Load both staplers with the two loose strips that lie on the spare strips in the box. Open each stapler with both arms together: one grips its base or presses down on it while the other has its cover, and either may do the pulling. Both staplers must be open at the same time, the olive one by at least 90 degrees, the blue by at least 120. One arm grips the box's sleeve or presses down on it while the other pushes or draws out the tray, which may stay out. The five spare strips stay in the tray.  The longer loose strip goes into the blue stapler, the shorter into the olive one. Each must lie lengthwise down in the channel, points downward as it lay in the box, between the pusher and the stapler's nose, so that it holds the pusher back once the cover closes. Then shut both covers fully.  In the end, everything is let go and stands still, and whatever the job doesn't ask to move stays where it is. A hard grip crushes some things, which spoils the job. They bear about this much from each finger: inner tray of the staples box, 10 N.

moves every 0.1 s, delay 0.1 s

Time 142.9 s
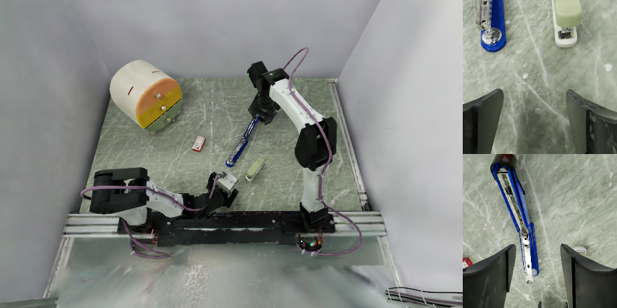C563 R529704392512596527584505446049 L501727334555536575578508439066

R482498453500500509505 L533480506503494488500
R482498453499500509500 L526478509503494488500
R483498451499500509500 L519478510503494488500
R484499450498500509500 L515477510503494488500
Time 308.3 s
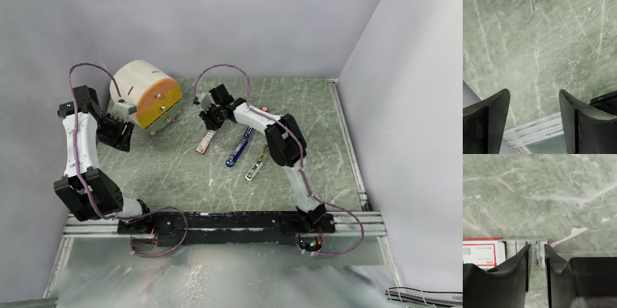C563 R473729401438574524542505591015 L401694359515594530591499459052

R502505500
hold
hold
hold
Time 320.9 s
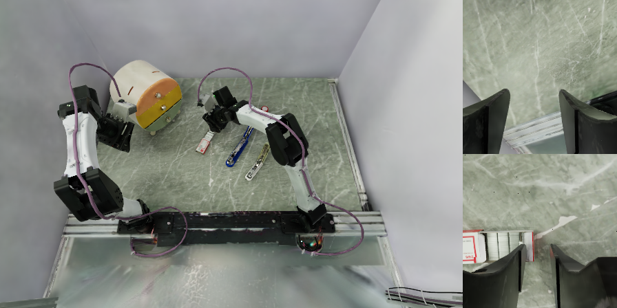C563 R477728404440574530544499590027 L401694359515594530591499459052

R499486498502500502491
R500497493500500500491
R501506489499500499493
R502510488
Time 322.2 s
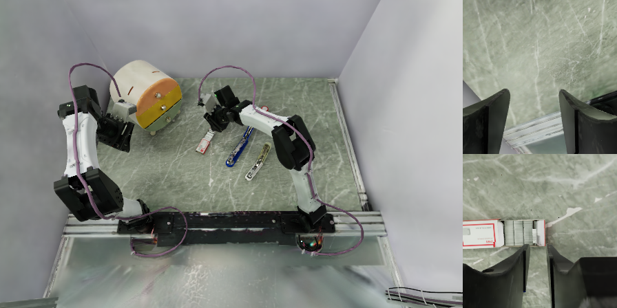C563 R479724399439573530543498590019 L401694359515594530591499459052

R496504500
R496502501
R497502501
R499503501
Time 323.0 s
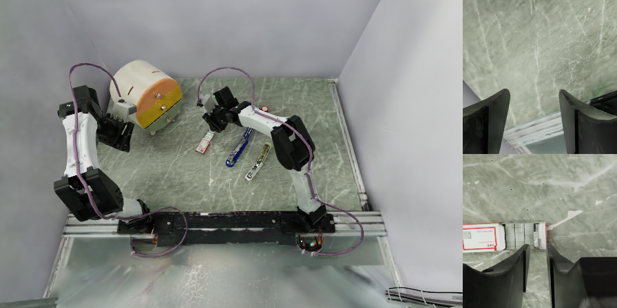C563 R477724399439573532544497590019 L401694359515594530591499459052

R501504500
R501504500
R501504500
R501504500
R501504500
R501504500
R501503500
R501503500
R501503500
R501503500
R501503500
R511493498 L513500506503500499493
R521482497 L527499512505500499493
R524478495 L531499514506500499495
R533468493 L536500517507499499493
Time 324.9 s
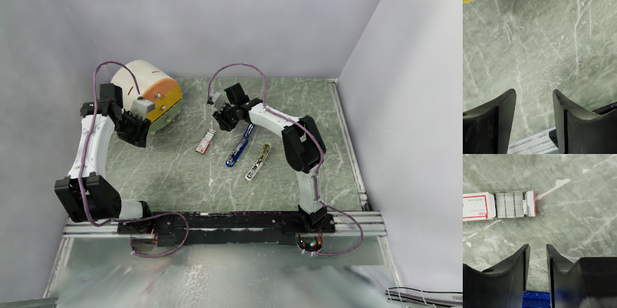C563 R491717398441574532546498589019 L419696365519592535589499455037

R546471487501497501500 L537503528513495497495
R547477485501496501500 L538503529514494497492
R547478485501496501500 L539503530514494497493
R547477485501496501500 L539503530514495497495
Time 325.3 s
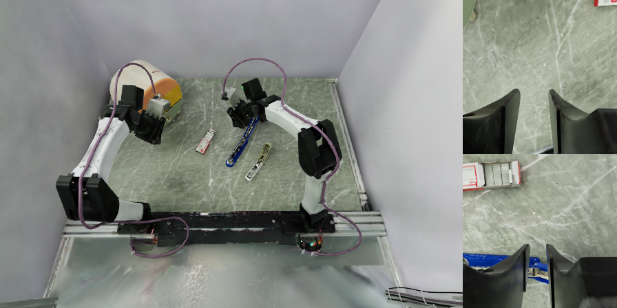C563 R506713397442575532547499588019 L432699370521589541589500455025

R546477486501496502500 L538504531513495497493
R546480484501496502500 L538506532511495497493
R545484483501495502500 L538510533509494498494
R545489482501495501500 L539513532507495498492
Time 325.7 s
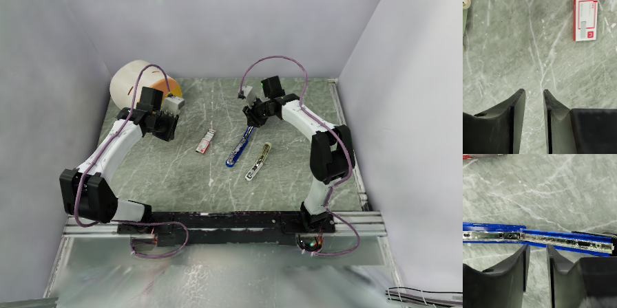C563 R521709395442574533548498588019 L445701376523584549589501454018

R544493482501495502500 L539514531507495498493
R543496482501495502500 L538512532507495498495
R537500483501495502500 L538511533508495498500
R531503484501494502500 L539510534507495498500
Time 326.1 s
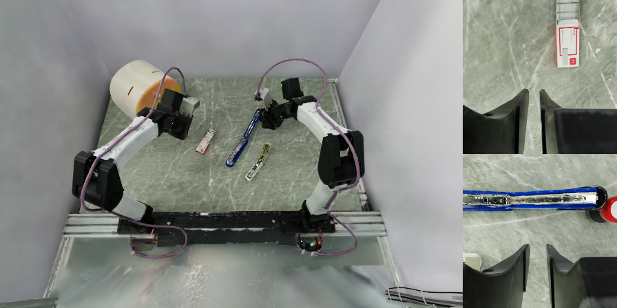C563 R536711393442575533548499588019 L457709380523585548589501454011

R525505485501494502500 L540508536508495497500
R515501486501494502500 L540508536507496497500
R506495489502495503500 L539510535506496497500
R499491490502496503500 L536511533505496497500
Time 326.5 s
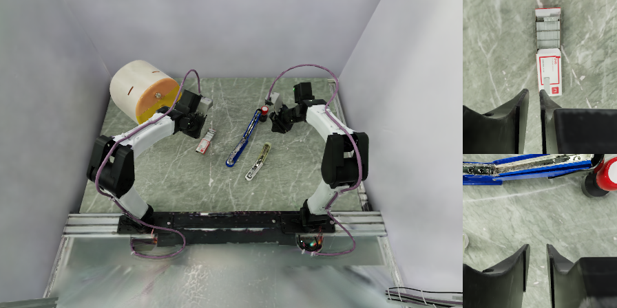C563 R543714392442575532547498588019 L468715387523584548589501455011

R496490490501496503500 L527506528506496497500
R497490491501497503500 L520506526505496497500
R497489492502497503500 L514504525505497498500
R497490493501498503500 L513504526505497498500
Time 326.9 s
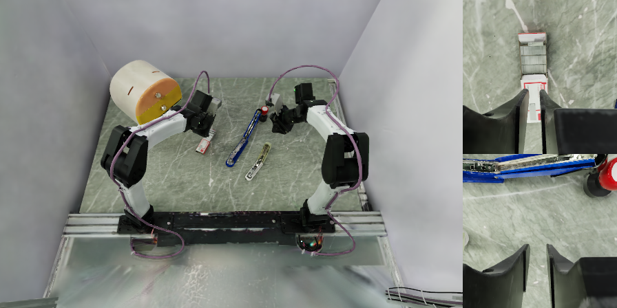C563 R542714391441574531545498589019 L474720390523585548590500456011

R499494494 L512506523505498498500
R500499497 L510505519505498498500
R501503498 L510502518505498498500
R501504499 L510500518505498498500
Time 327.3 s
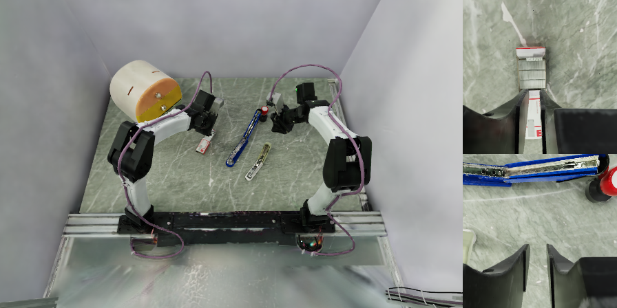C563 R542711389438572531543498590019 L476724394523585548590500456011

R501503500 L510500518505498498500
R501503500 L510500518504498498500
R501502501 L510500517504498499500
R500502501 L509498515504499499500
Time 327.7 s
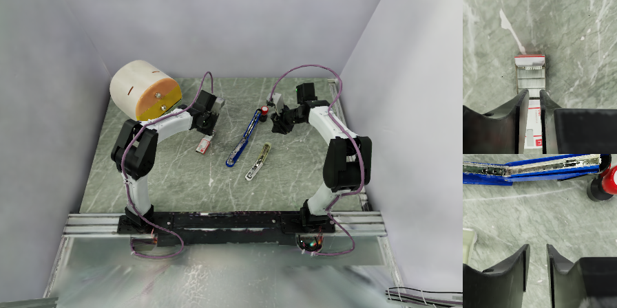C563 R542711389438572531543499590019 L477726396523585548590500457011

R500502501 L507496512504499499500
R500502501 L505495510505499499500
R500502501 L505494510505499499500
R500502501 L505494510505499499500
R500502501 L505495510504499499500
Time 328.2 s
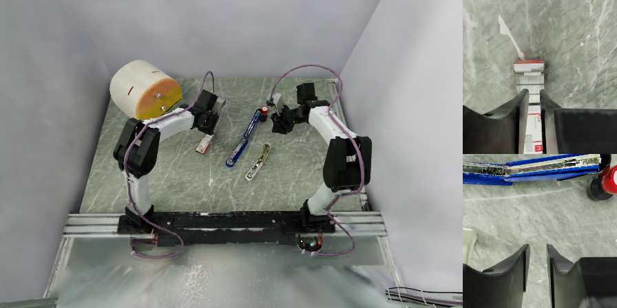C563 R542711389438572531543499590019 L478727397523585548590500457011

R500502501 L504495509504499499500
R500502501 L503496508503499499500
L501498505
L501500502
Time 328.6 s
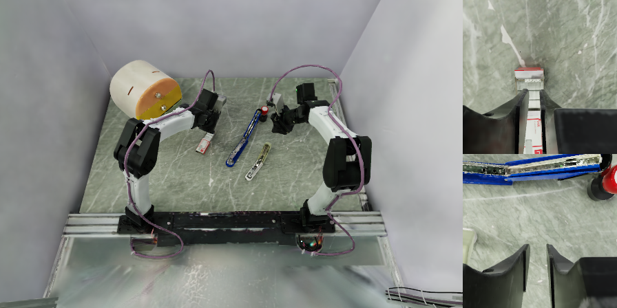C563 R542712389438573531543499590019 L479725399524583551590500457011

hold
hold
hold
hold
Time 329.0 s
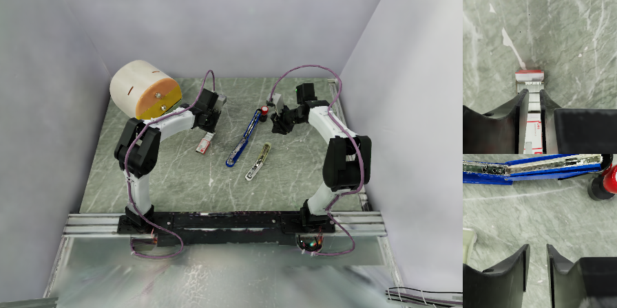C563 R542712389438573530543499590019 L479725399524582551591500457011

hold
L503501502501500500500
L506501505
L508502506502500499500
L507501506
L505503505
L505504505
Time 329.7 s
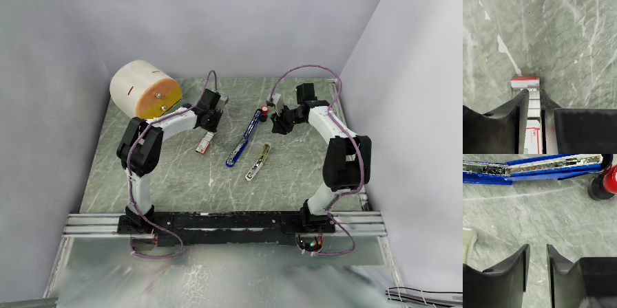C563 R542712389438573530544499590019 L481726400524582552590500457011

L503505504
L502507502500500500500
L500504501
L500503501
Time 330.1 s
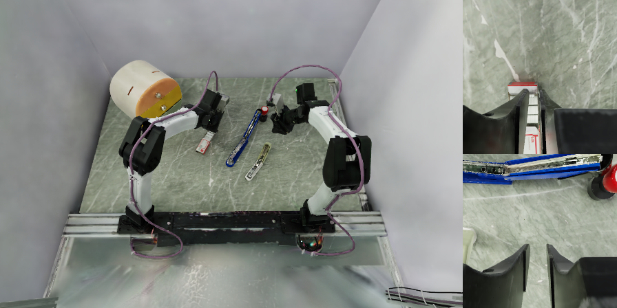C563 R542712389439573531544499590019 L482728401524582552590500457011

hold
hold
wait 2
L499501500
L499502500
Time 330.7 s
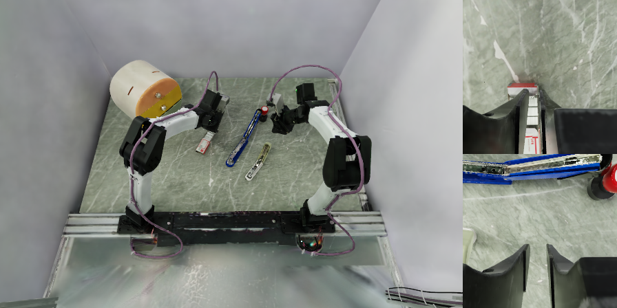C563 R542712389439573531544499590019 L482728401525582552590500457011

L499503499
L499504498499500501500
L498505498
L498506497
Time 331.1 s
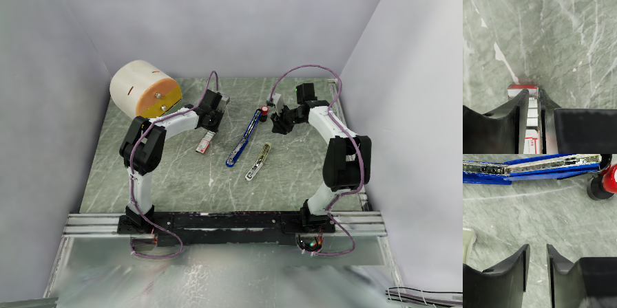C563 R542712389439573531544499590019 L482728402525581553590500457011

L498505497
L498504498498500501500
L498505498
L498505497
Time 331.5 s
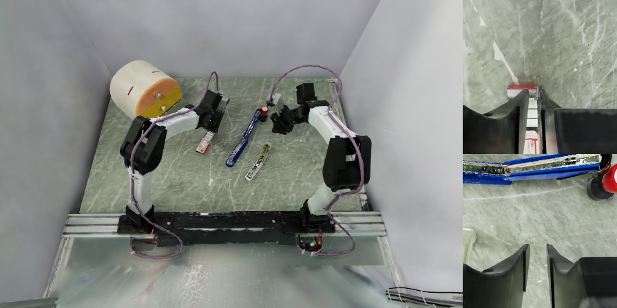C563 R542712389439573531544499590019 L482729402524582552590500457011

L498504497
L498503498
L498503498
L498504497
L498505497498500501500
L498506497
L498506497
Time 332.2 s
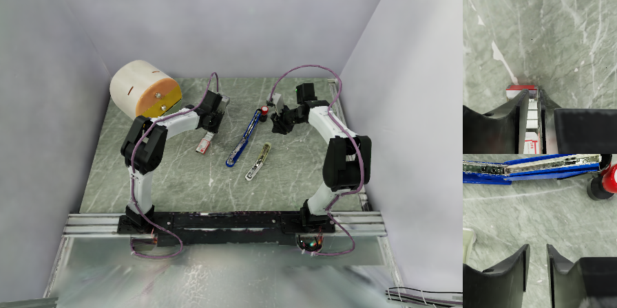C563 R542712389439573531544499590019 L482730402524582552590500457011

L498505497
L498504497
L498505497
L498505497
L498505497
L498505497
L498505497
L498505497
L498504497
L498504497
L498504497
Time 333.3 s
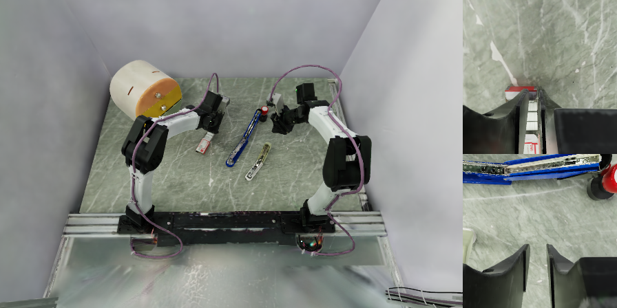C563 R542712389439573531544499590019 L482731402524582552590500457011

L498504497
L498504497
L500500500500500500500
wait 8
L500500500500500500505
L500500500500500500505
hold
hold
hold
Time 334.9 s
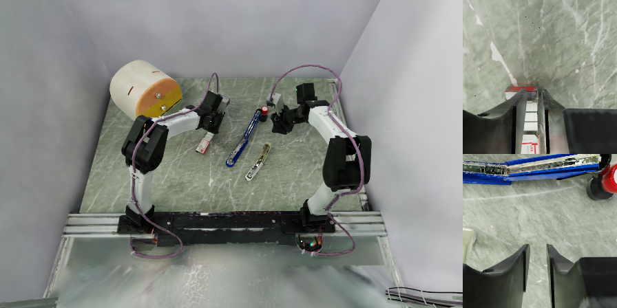C563 R542712389439573531544499590019 L482731402524582552590500457016

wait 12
L500500500500500500505
L500500500500500500505
hold
hold
hold
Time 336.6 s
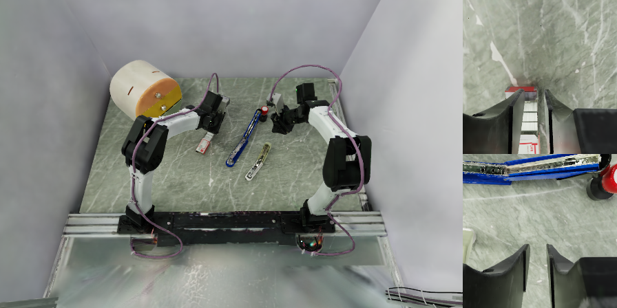C563 R542712389439573531544499590019 L482731402524582552591500457020

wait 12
L500500499
L501500499
hold
hold
hold
hold
hold
L501500499
hold
hold
hold
hold
hold
L501500499
L501500499
hold
hold
hold
hold
L501496500501501499500
L501491501
L501488501502501499500
L501486501503501498500
L501486502503501498500
L501486501503501498500
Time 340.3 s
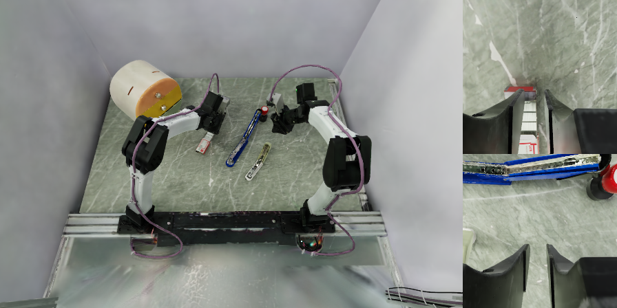C563 R542712389439573531544499590019 L483731402524582552591501458020

L502487501
L501486502
L500487502
L500487502
L496487503502501499500
L493488505
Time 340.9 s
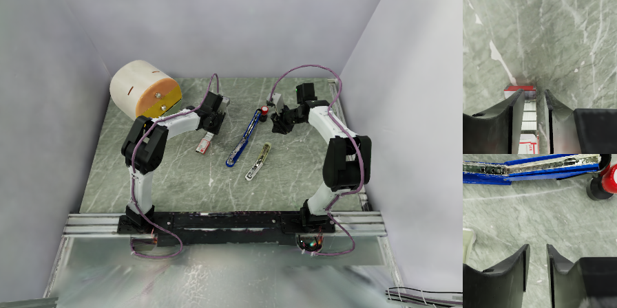C563 R542712390439573531544499590019 L482731401524582552591501458020

L491488505
L491489505501501499500
L489490506
L489493506500501500500
L490495505
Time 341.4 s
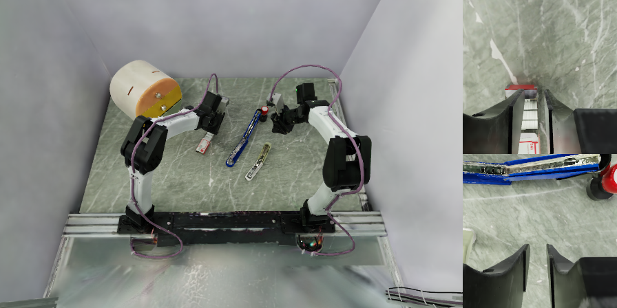C563 R542712390439573531544499590019 L482731401525582551590499457020

L492495504
L493495504
L493495504
L493495504
L493495504
L493494504
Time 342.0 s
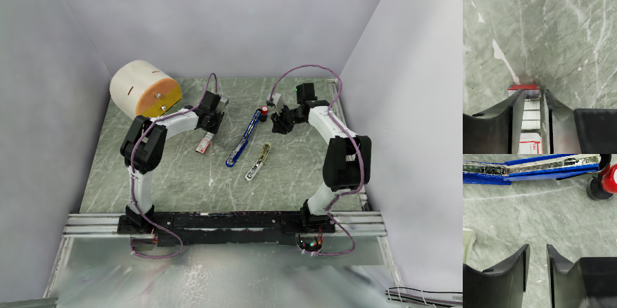C563 R542712390439573531544499590019 L481731402525582551590499457020

L493495504
L494495503
L496495503
L498495502
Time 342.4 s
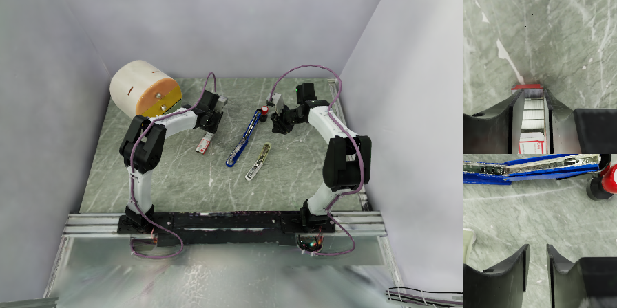C563 R542712390439573531544499590019 L480731402525583550590499456020

L500495502
L501495502
L502495502
L502494503
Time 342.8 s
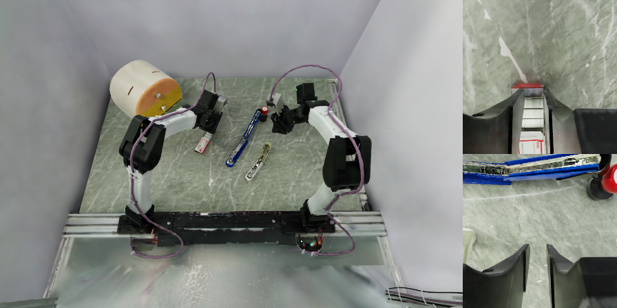C563 R542712390439573531544499590019 L479731402525583550590500456020

L502494503
L503495503
L503495504
L503495503
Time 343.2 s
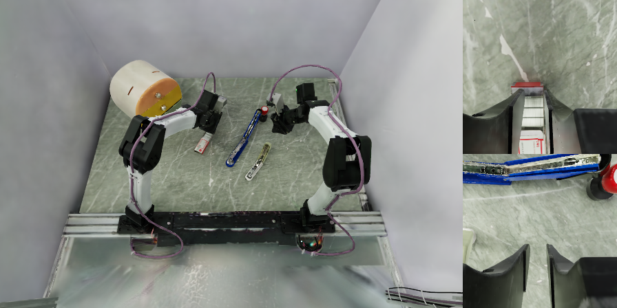C563 R542712390439573531544499590019 L479731401524583550590500456020

L503495503
L503496503
L503497503
L503498503
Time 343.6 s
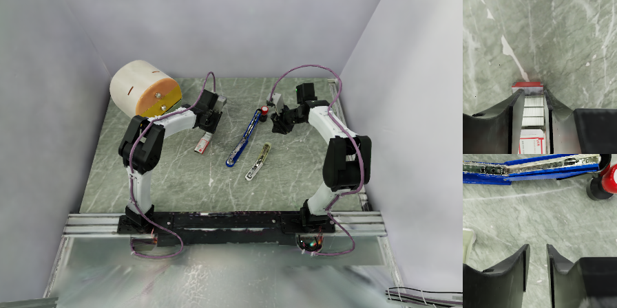C563 R542712390439573531544499590019 L479730402524583550590500456020

L503499502
L503499502
L502500501
hold
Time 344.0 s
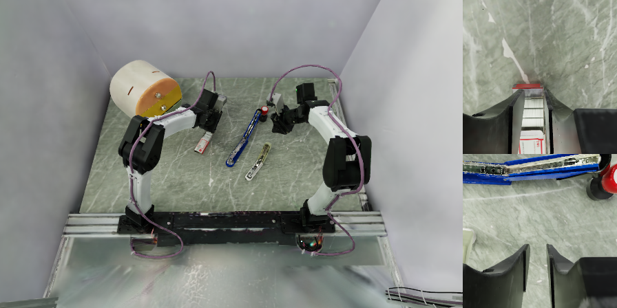C563 R542712390439573531544499590019 L479729402525582551590500456020

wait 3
L500502499
L500502498
L500502498
L500502497
L500502497
L499502496
L499502496
L498502496
L498502496
L498502496
L498503496
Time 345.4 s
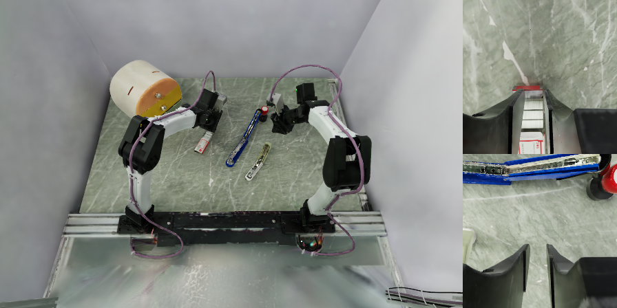C563 R542712390439573531544499590019 L480729403525582552590500457020

L498503496
L498503496
L498502496
L499502497
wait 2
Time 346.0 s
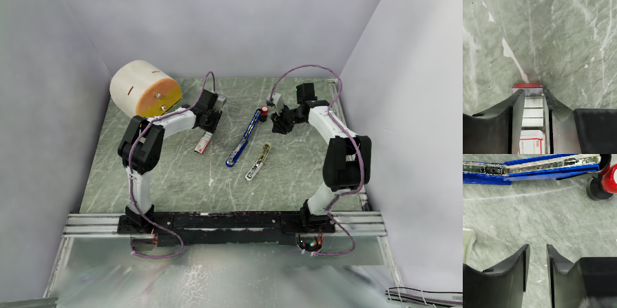C563 R542712390439573531544499590019 L479729402525582552590500457020

hold
hold
L501500499
L502500498
L502500498499501501500
L502501499
L500500499
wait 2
L499501500
L499502500
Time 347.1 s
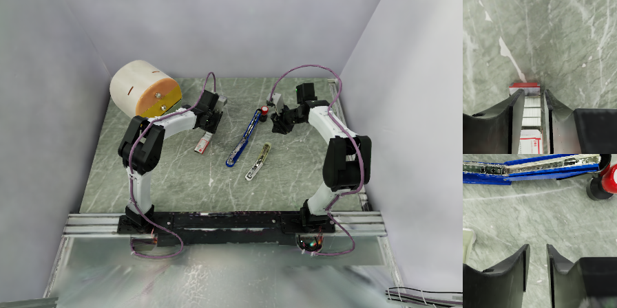C563 R542712390439573531544499590019 L480730401525582551590500456020

L500502500
L500502501
L500503501
L500504501
L500504501499500501500
L500505501
L500506501
L500506501
L500507501
L500508501
L500508501498500501500
L500509500
L500509500
L500509501
L500509501
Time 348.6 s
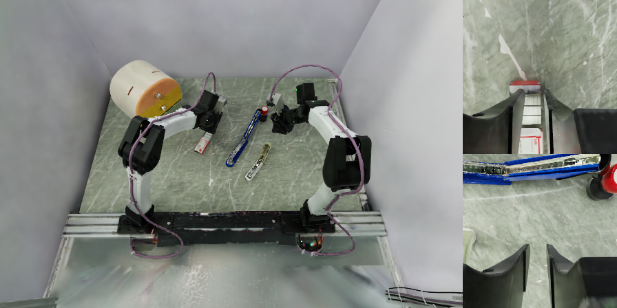C563 R542712390439573531544499590019 L479730401524583551590500456020

L501509501
L501509501
L500508501
L500506500
L500500500500500500500
hold
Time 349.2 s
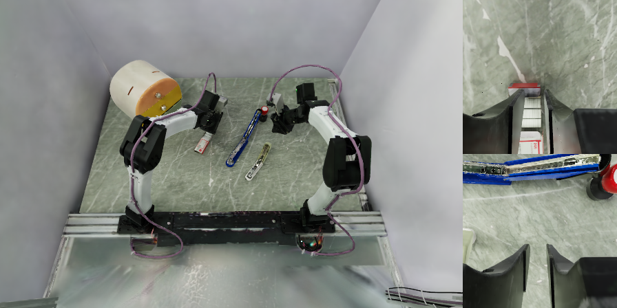C563 R542712390439573531544499590019 L480731402524583550590500456020

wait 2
L500500500
L501500499
L502500499
L502500498
L503500498
L504500498500501500500
L504500497
L504500497
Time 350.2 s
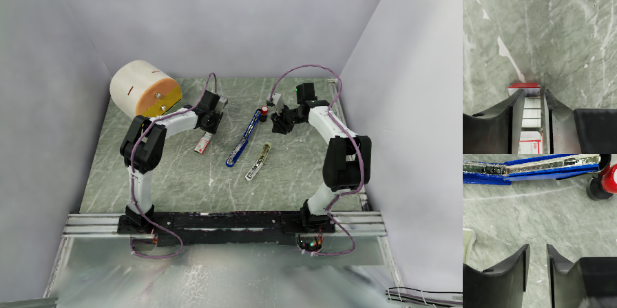C563 R542712390439573531544499590019 L480731401524583550590501456020

L504500497
L503500498
L503500498
L502500498
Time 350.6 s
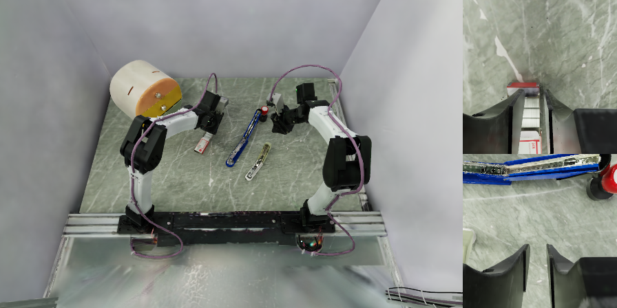C563 R542712390439573531544499590019 L480731401524583550590501456020

L502500498
L502500499
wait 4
L500501500
L500502500
L500502499
L500503499
L499504499499500500500
L499505499
L499504499
L499504499
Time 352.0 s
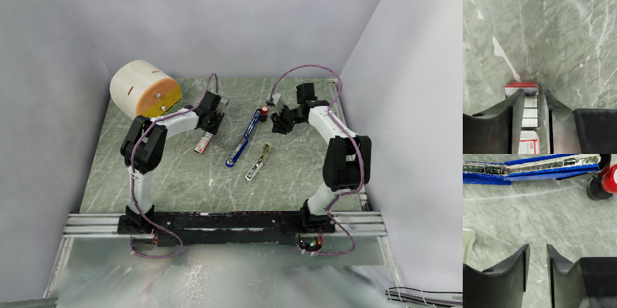C563 R542712390439573531544499590019 L481731401524583550590501456020

L499504499
L499504499
L499504499
L499504499
L500504499
L500500500
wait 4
L501500499
L502501499
L503501498
L502501498
L503501498
L503501498
L503501497500501500500
L503501497
L503501498
L503501497
L503501497
L503501497
L503501498
L503501498
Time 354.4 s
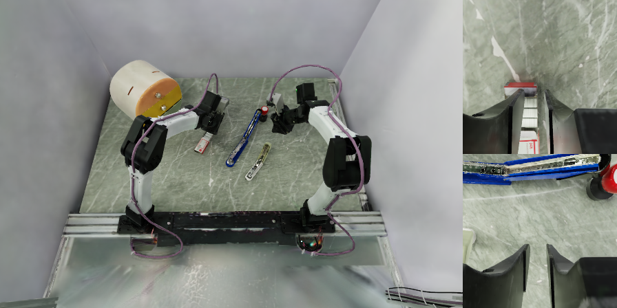C563 R542712390439573531544499590019 L481731401524583550590501456021

L501501499
hold
hold
hold
